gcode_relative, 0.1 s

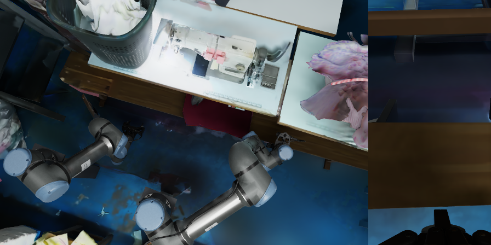R 561 -815 415, 26 -5 -96, 6 -100 7, 0. L 433 88 175, 81 7 -58, 8 -100 0, 87. Camera 170 -370 2155, 19 7 -98, 36 -93 0

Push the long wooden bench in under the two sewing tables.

T1 G91 G1 X0.0 Y0.0 Z0.0 A0.0 B0.0 C0.0 S0.1
T2 G91 G1 X-0.9 Y0.1 Z0.4 A0.0 B0.0 C0.0 S87.2
